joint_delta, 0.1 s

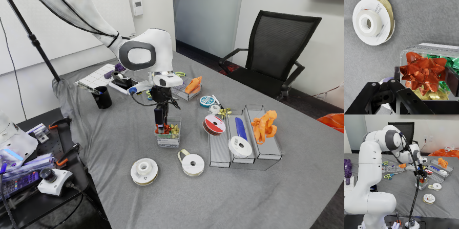R joints 3 35 -29 -110 -8 134 25, 510 -306 104, -27 -29 -92, 62 68 -40, 65. Camera 301 -730 599, 38 63 -68, 81 -58 -8

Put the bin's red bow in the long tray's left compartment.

R488495507487507524483499
